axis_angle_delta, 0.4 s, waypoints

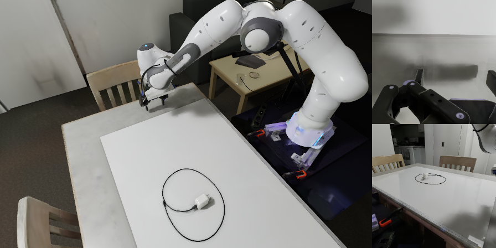R 515 -508 18, -1 0 -100, 100 0 -1, 88. Camera 759 296 788, -32 -60 -74, -88 47 0

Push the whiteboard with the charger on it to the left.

position: 0.5 -0.2 -0.7; rotation: 0.65 -0.73 0.20 1.0; gripper: 8.8
